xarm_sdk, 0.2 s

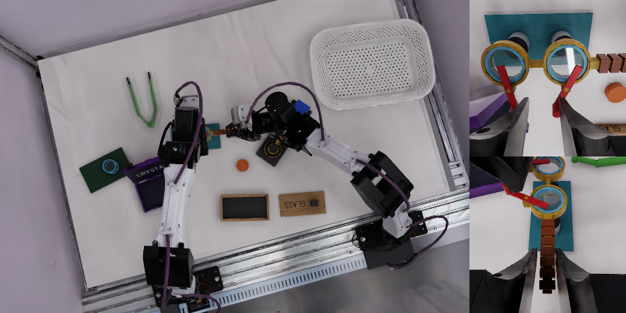R 396 75 97, 15 94 -32, 98 -17 -3, 15. L 382 178 106, 32 -9 -94, -19 -98 3, 31. Camera 219 108 1322, 8 -2 -100, -26 -97 0
right.set_servo_cartesian([395.6, 75.3, 97.4, -174.0, -71.4, 74.5])
right.set_gripper_position(145)
left.set_servo_cartesian([381.9, 177.8, 105.7, 177.9, -19.6, -10.0])
left.set_gripper_position(306)

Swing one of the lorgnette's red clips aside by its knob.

right.set_servo_cartesian([398.7, 74.2, 99.5, -175.5, -71.8, 75.5])
right.set_gripper_position(0)
left.set_servo_cartesian([387.8, 180.7, 109.7, 179.3, -19.0, -10.0])
left.set_gripper_position(174)
